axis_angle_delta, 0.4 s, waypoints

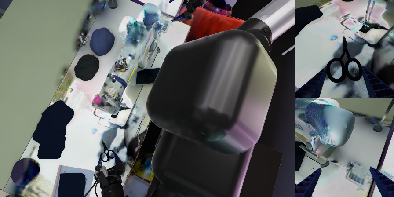R 246 -520 198, 71 38 -60, 49 -87 2, 103. L 259 266 84, 59 -55 -59, -69 -73 0, 73. Camera 133 57 899, 7 -16 -98, -92 -39 0

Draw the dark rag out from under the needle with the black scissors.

left position: 3.3 0.1 0.3; rotation: -0.23 -0.95 -0.19 5.9; gripper: 3.3
